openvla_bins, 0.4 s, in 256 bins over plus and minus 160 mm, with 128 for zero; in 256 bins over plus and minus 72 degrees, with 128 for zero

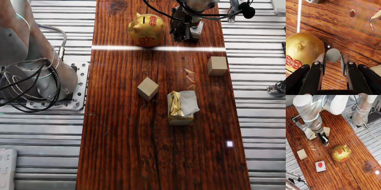R 115 -225 797, -16 19 97, 26 96 -15, 24. Camera 803, 0 -38 -92

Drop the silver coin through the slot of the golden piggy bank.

59 80 141 97 95 165 0
